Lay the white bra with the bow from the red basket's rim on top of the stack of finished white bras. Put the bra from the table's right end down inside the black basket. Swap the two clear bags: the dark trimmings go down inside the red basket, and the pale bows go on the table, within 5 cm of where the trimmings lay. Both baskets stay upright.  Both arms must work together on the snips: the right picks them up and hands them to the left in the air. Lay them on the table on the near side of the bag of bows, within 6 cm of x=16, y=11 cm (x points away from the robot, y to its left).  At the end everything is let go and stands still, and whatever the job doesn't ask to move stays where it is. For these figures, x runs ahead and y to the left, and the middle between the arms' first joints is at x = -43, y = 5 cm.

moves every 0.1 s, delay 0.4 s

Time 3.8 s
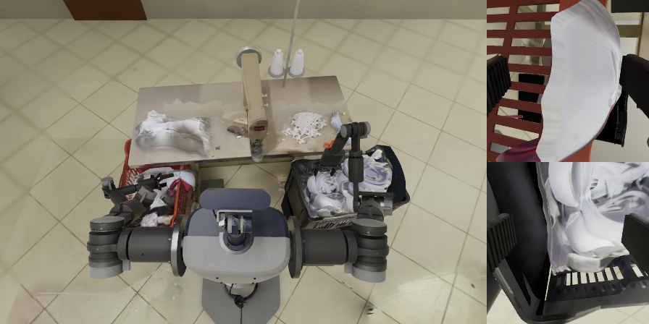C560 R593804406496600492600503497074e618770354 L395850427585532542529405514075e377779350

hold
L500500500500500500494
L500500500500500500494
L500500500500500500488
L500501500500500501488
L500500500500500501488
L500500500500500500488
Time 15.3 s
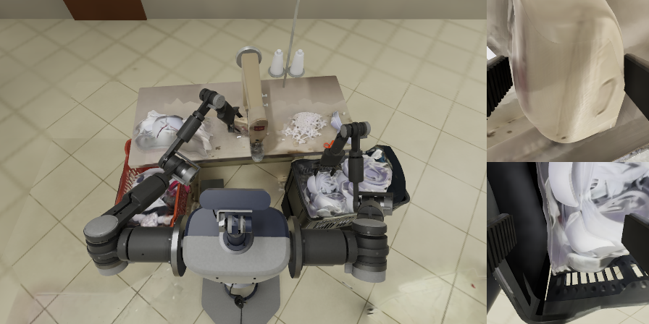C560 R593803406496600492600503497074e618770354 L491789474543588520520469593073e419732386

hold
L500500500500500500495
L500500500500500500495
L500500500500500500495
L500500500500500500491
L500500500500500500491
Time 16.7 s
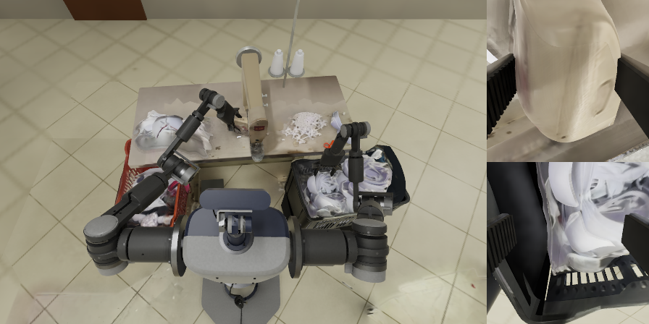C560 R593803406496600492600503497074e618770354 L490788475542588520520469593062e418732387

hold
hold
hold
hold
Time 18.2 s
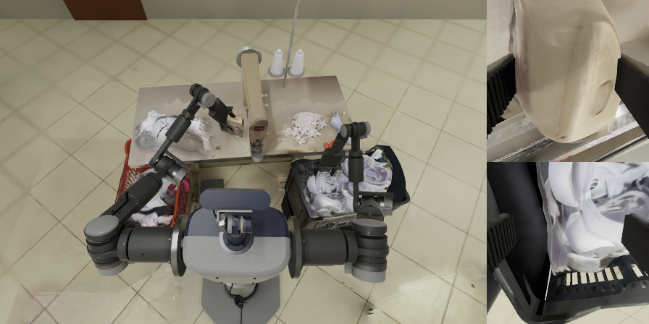C560 R593803406496600492600503497074e618770354 L481775462540590517522472593062e408736388

L482500440495504504500
L478506442495504504500
L472512445494505504500
L464523454494505505500e474522487
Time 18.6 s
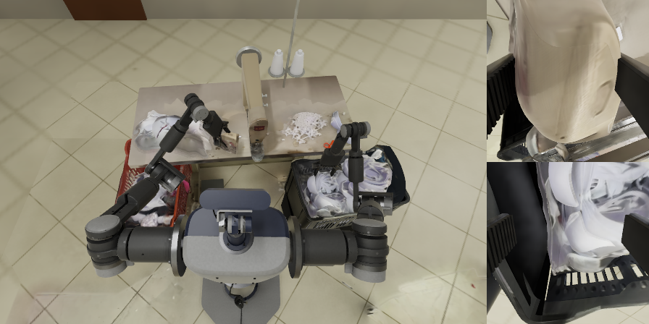C560 R593803406496600492600503497074e618770354 L474774437534594507529482594062e402745385

L458530463494505505500e467523485
L451538474493505506500
L451541482493505505500
L449543486493504505500
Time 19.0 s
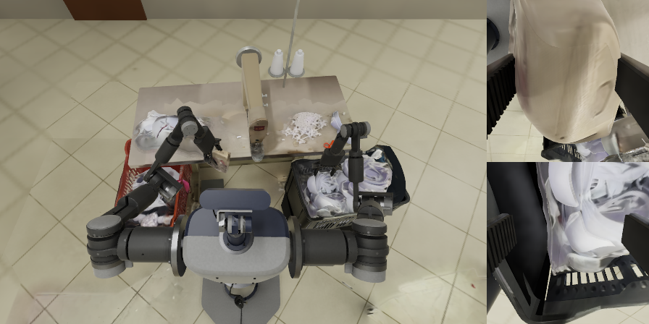C560 R593803406496600492600503497074e618770354 L463777413528596497536492593062e397754380

L448543487494503504500
L447541488495502503500e466520472
L445539489495501502500e467519470
L445537490497500499500
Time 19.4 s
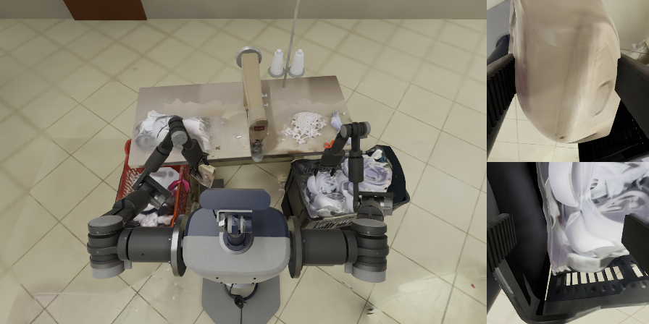C560 R593803406496600492600503497074e618770354 L444792403520597487545503589062e384763373

L442535492
L439533493501499497500
L439531494502498495500
L437529495505496495500e465511449
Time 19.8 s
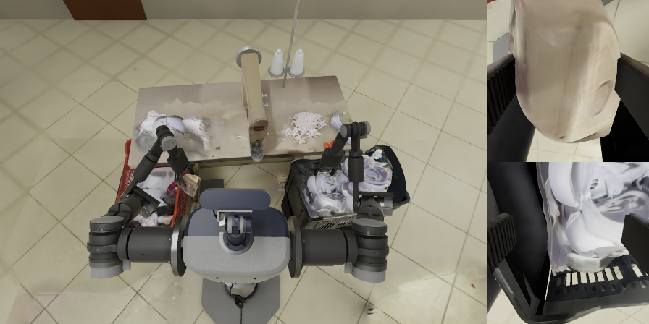C560 R593803406496600492600503497074e618770354 L423808399517596479549510587062e369770363

L436528497508495494500e471511445
L439528497510494495500
L437529497512494497500
L442533502513493497500
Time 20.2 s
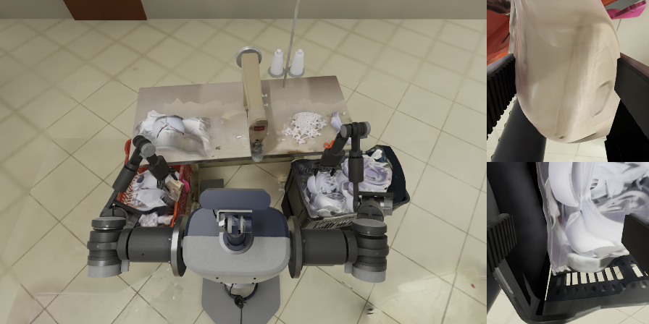C560 R593803406496600492600503497074e618770354 L400821398524596483549504587062e351774346

L446537506512492497500
L457542516509492496500e510510477
L467546525507491494500e518511496
L485546536507491492500
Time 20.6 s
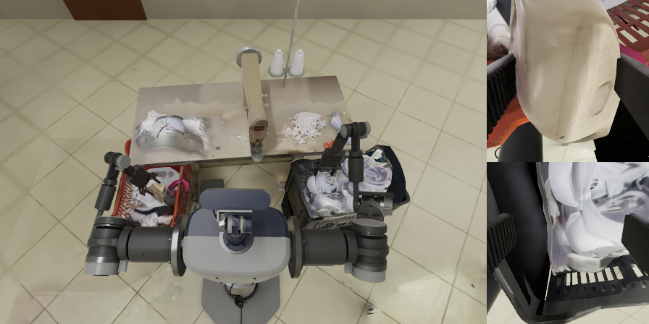C560 R593803406496600492600503497074e618770354 L376832400533595501543484589062e343779325

L494546540507491493500
L500540535505493495500
L501534527503495497500
L501530522502497498500
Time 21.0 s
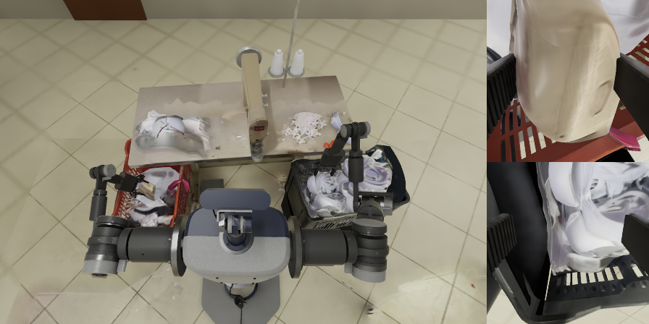C560 R593803406496600492600503497074e618770354 L358850410537591519532469589061e345782316

L502529519501498498500
L502524514e510499520
L502519510e509499517
L503509506
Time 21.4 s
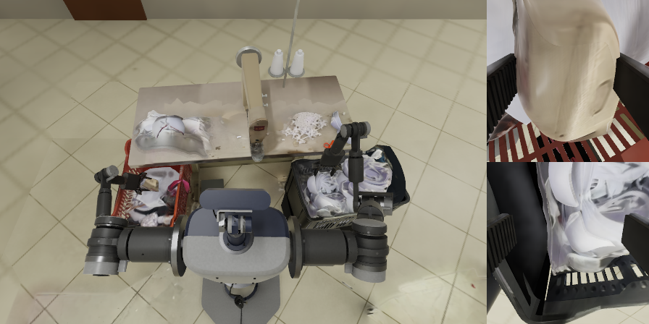C560 R593803406496600492600503497074e618770354 L357866423540587529521460589061e350783323

L501501502
hold
hold
L500500500500500500515
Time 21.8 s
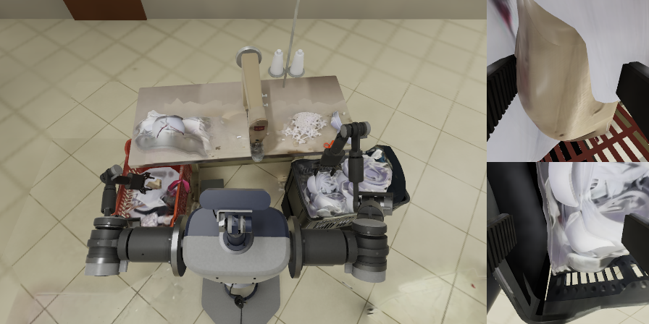C560 R593803406496600492600503497074e618770354 L358875428541586530520460589061e353782330

L500500500500500500515
L500500500500500500512
hold
hold
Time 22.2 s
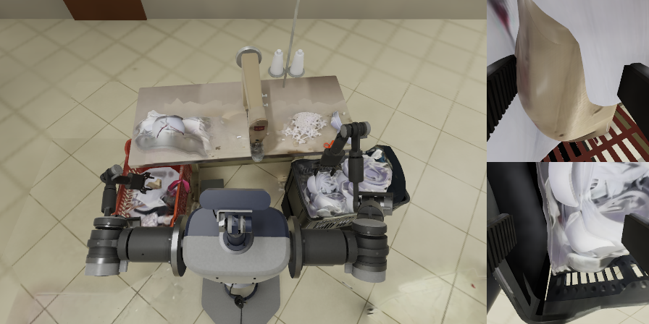C560 R593803406496600492600503497074e618770354 L358875429541586530520460589062e353782330

hold
hold
hold
hold
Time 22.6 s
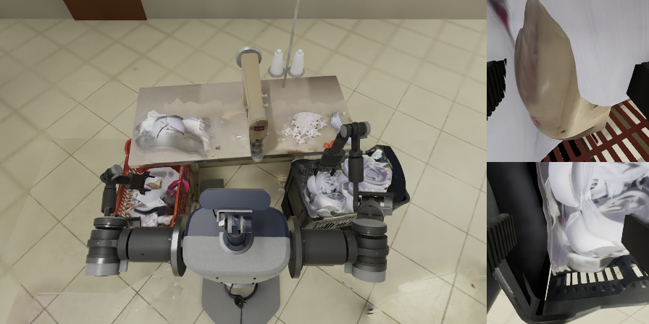C560 R593803406496600492600503497074e618770354 L358875429541586530520460589073e353782330

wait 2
L496491497
L491482494
L486474488499499501500
L483468483498498502500
L491478473491496508500
L499489465485494513500
L509498464483494515500
L512503464481493515500e523510505
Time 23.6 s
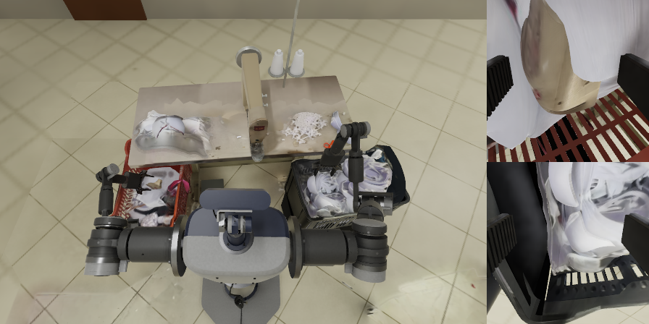C560 R593803406496600492600503497074e618770354 L356866426541586529519460590073e352783327

L516504461481493514500e527510509
L519504458481493513500
L519505449481495511500
L518505442482497508500
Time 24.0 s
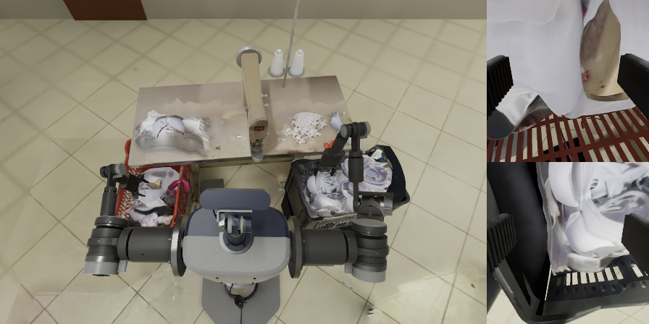C560 R593803406496600492600503497074e618770354 L352862411520597512514485598073e353785322

L516505443486498504500
L514505447489500501500e519510479
L509504461492500500500e517508483
L509504475496499499500
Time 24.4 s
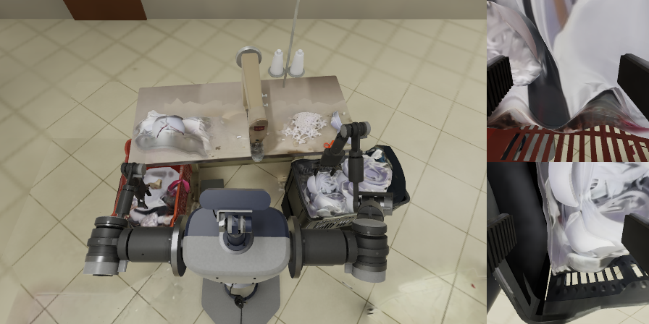C560 R593803406496600492600503497074e618770354 L358864391502599485504515599073e362789323

L504502488
L501501495
hold
hold
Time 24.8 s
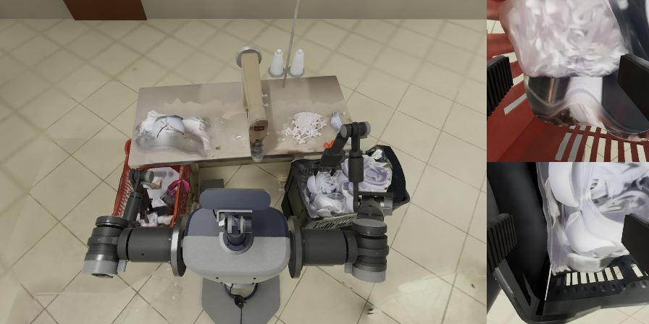C560 R593803406496600492600503497074e618770354 L363865372499596470503530595073e368792317

L511500488499500500460
L522500476499500500460
L527504473500501500460
L526506475500501500460
